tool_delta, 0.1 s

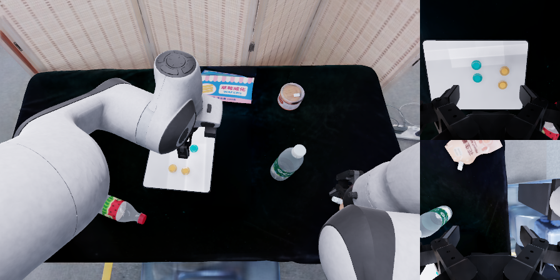R 253 555 66, 0 100 -3, -10 -3 -99, 85. L -72 678 295, -3 100 1, -11 0 -99, 85. Camera 857, -1 92 39, 100 1 0

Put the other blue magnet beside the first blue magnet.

L506503502500504500501
